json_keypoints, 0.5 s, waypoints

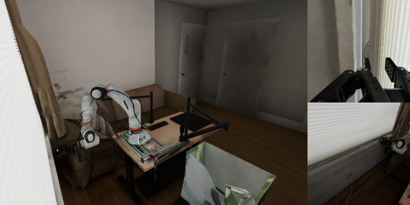R 643 -173 358, 100 0 2, -2 0 100, 30. Camera 614 1090 1161, -57 -75 -35, -79 61 0
{"arm": {"points": [522.8, -172.5, 355.6, 643.3, -173.1, 332.8, 642.3, -173.1, 383.1]}}

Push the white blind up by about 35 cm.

{"arm": {"points": [548.5, -172.8, 345.0, 668.6, -173.7, 320.4, 668.5, -173.9, 370.3]}}
